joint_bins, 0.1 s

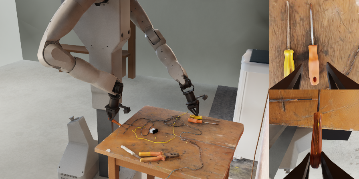R joints 17 -49 47 105 -98 -35 -56, 123 -226 97, -18 2 -98, -6 -100 -1, 19. L joints 33 20 -73 -54 84 20 -29, 596 79 66, 42 -8 -90, -4 -100 7, 42. Torso joints -37. Base. Camera 778 -1748 886, -30 89 -34, 95 32 0

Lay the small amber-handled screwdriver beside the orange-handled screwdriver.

127 127 129 128 132 128 139 0 126 132 128 120 128 125 135 122 128 128 128 128
